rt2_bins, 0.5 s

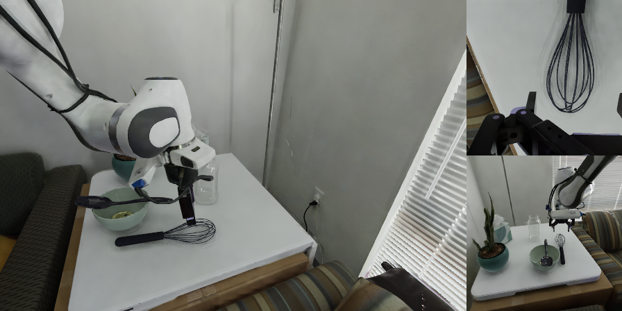R 685 -20 91, 9 -10 -99, 72 69 -1, 85. Camera 330 -350 508, 77 46 -45, 53 -84 6

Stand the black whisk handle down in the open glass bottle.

0 131 125 92 128 128 128 10
